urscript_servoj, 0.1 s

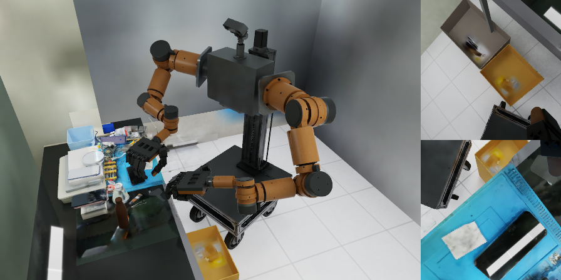R joints 147 -94 18 64 141 70 89, 663 -53 76, 9 17 -98, -94 34 -3, 31, tips -97 -78 145, -91 -108 149, -66 -124 144, -37 -90 42, -19 -109 34. L joints -100 -54 -81 90 -105 -33 -111, 603 209 78, -19 2 -98, 89 -42 -18, 117, tips -95 58 161, -152 179 139, -129 202 135, -37 90 43, -18 109 36. Torso joints 448. Base. Head -15 42. Camera 1306 1007 1119, -59 -57 -56, -69 72 0
servoj([2.5706, -1.6394, 0.3142, 1.1238, 2.4549, 1.2247, 1.5580]) # right
rq_move(202) # right
set_thumb([-0.097, -0.078, 0.145]) # right
set_index([-0.091, -0.108, 0.149]) # right
set_middle([-0.066, -0.124, 0.144]) # right
set_ring([-0.037, -0.090, 0.042]) # right
set_little([-0.019, -0.109, 0.034]) # right
servoj([-1.7502, -0.9352, -1.4142, 1.5790, -1.8249, -0.5769, -1.9331]) # left
rq_move(58) # left
set_thumb([-0.095, 0.058, 0.161]) # left
set_index([-0.152, 0.179, 0.139]) # left
set_middle([-0.129, 0.202, 0.135]) # left
set_ring([-0.037, 0.090, 0.043]) # left
set_little([-0.018, 0.109, 0.036]) # left
set_torso([0.448])
set_base([0.000, 0.000, 0.0000])
set_head([-0.2613, 0.7330])

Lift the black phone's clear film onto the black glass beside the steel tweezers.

servoj([2.5625, -1.6178, 0.3213, 1.1932, 2.4629, 1.2567, 1.5203]) # right
rq_move(204) # right
set_thumb([-0.097, -0.079, 0.144]) # right
set_index([-0.091, -0.109, 0.149]) # right
set_middle([-0.066, -0.124, 0.145]) # right
set_ring([-0.038, -0.091, 0.042]) # right
set_little([-0.019, -0.109, 0.035]) # right
rq_move(59) # left
set_thumb([-0.095, 0.057, 0.161]) # left
set_index([-0.153, 0.180, 0.138]) # left
set_ring([-0.037, 0.091, 0.043]) # left
set_base([0.000, 0.000, 0.0001])
set_head([-0.2603, 0.7303])
